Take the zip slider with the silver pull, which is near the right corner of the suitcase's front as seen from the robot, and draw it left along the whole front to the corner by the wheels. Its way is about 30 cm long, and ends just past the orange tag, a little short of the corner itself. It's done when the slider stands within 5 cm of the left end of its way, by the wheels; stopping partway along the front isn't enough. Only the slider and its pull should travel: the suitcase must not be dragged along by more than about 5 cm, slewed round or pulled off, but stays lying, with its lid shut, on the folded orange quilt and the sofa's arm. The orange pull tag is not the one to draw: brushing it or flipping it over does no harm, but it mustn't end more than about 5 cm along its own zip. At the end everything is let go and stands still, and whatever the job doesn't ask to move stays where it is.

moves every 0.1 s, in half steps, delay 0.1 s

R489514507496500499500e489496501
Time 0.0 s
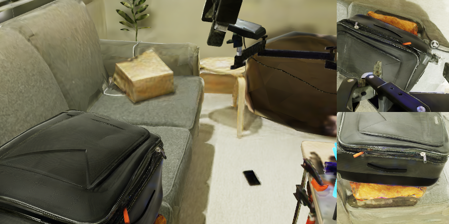C527 R518548398479597515502515401088e648489410

R461552527487498494500e458488500
R426604561474498489500e414476504
R402650602465502490500e377474515
R408674633464508494500e361482529
R436684656468514500500e365494543
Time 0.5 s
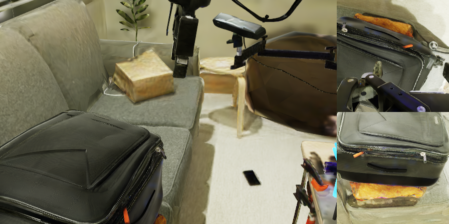C527 R504572414486599496500496400088e631486412

R468684669476520502500e374506554
R499670664484522505500e393516559
R517636630490518503500e419518551
R517578575495512502500e456514529
R504522520e486504510
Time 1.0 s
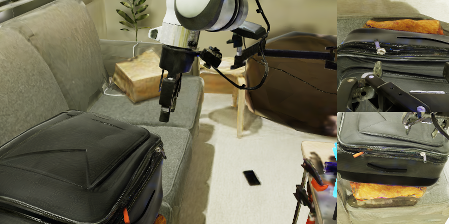C527 R501615454483597482483480404088e604488425

R498496495
R499496496
hold
hold
hold
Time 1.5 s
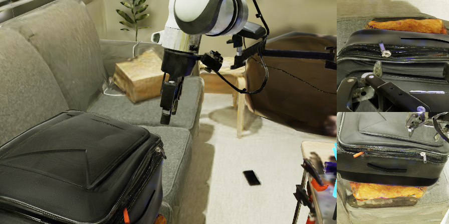C527 R501616455483597482482479404088e601489426

hold
R500522513500500500460
R502544526500500500460
R500568532500500500460
R495568526500500500469
R494542513500500500479
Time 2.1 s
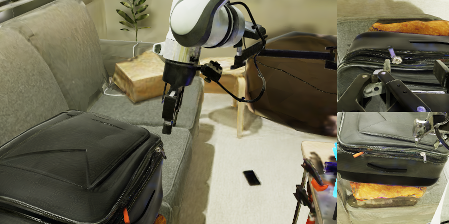C527 R502626459483597482482479404061e596491429

R493534508502500501489
R492532506
R494538506
R492532506
R493520502
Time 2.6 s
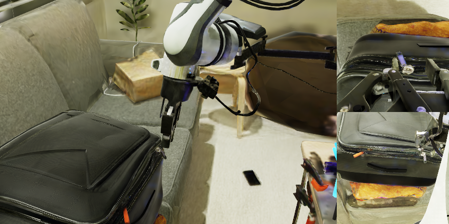C527 R500636461483597483482480404044e588495432

R494518500
R496520501
R494518500
R494512500
R496512499
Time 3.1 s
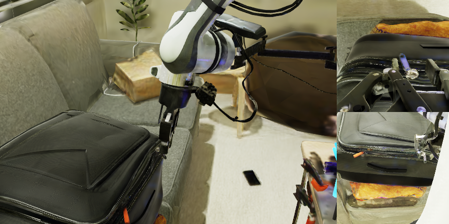C527 R499640461483597482482479404044e584497433

R496512501
R496510501
R496508501
hold
hold
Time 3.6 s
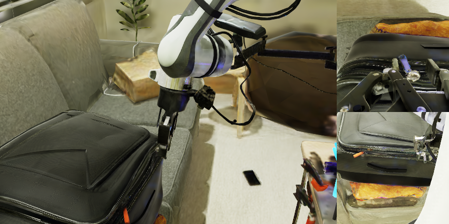C527 R498642461483597482482479404044e582498433

hold
hold
R500500500500500500460
R500500500500500500460
R500500500500500500460
R500500500500500500469
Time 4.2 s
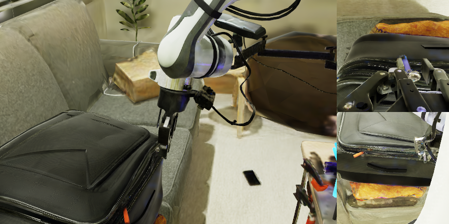C527 R498642461483597483482479404027e582498434

R500500500500500500477
R500500500500500500479
R500500500500500500479
R500500500500500500479
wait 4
R498498489
R496494475503502499490
R488490447505504498490
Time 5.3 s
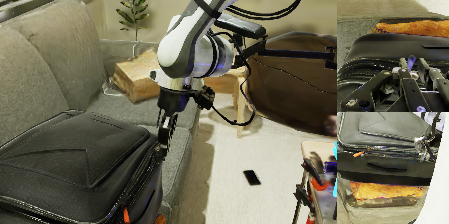C527 R498642460483597483482480404022e582498433

R485486427507506498490
R490492450504504499490
R490494456505504498490
R487492451506504496490
R482490430508506496490
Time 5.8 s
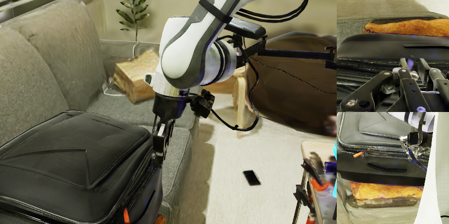C527 R496640448484598487478484404022e584496427

R479490425509506499490
R480494434509506499490
R480494436509506499490
R480496436507506498490
R478496435508506496490
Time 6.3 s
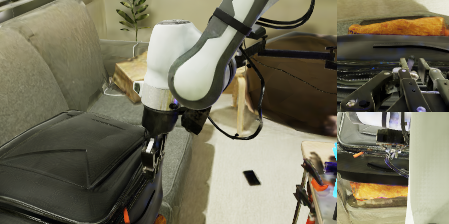C527 R491637429485599494473491404022e584495419

R478498435508506496490
R476498435510506497490
R475500437509506499490
R476502439509506499490
R474502440508504496490
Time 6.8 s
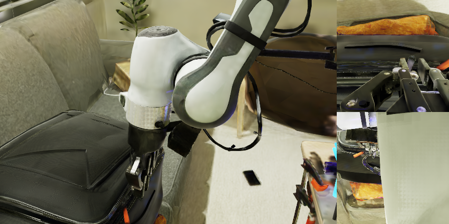C527 R486636412488599501468497405022e582497412

R474504445508504496490
R478504454507504498490
R481504464506504500490
R484504473504504499490
R484504478
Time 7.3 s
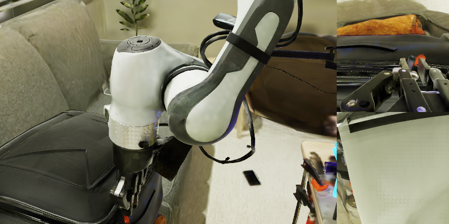C527 R482636399490599506465502406022e579499406

R488504485504502499490
R489504490
R489504490
R491504490504502501490
R491504490
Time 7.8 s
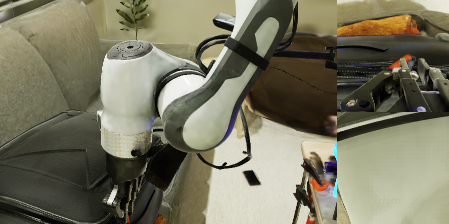C527 R480636394491599508464504407022e577501403

R491504490
R490504492
R492504497
R494504500
R495504502
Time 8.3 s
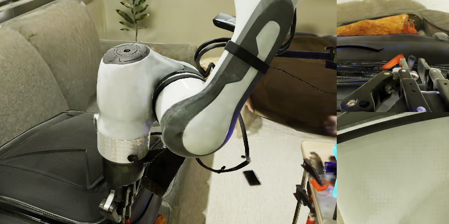C527 R479637392491599509463505407022e577501402

R495504502
R495504502
R495504502
R495504502
R495504502
R495504502502500501540
R495504502502500501540
R495502502502500501540
R499498502502502501540
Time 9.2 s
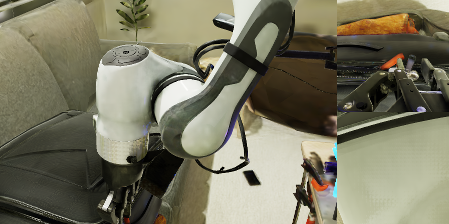C527 R478637392491599509464505407036e577501402

R505484498502502501540
R512474496501500498538
R522452491501500498529
R527438490500500500520
R528434486500500500511
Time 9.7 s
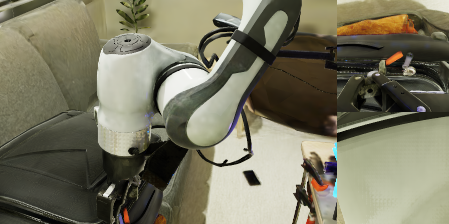C527 R480630391491599510463506407082e580499403

R529440489
R519458494
R514472496
R506490500
R504498501
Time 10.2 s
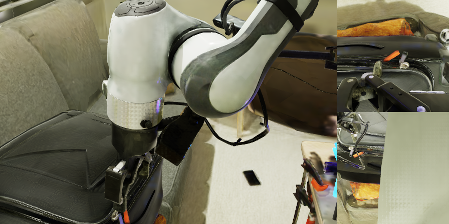C527 R485619388491599510463506407088e590493406

hold
hold
hold
hold
hold
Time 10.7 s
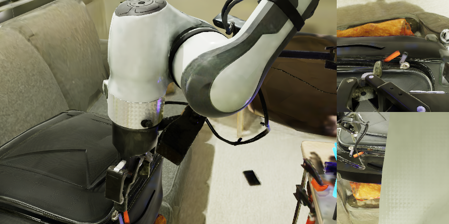C527 R485619388491599510463506407088e590493406

hold
hold
hold
hold
hold
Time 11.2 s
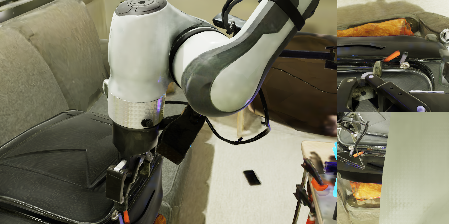C527 R485618388491599510463506407088e590493406

hold
hold
hold
hold
hold
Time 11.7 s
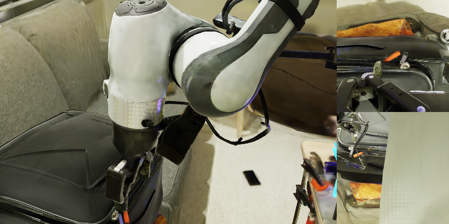C527 R485618388491599510463506407088e590493406

done
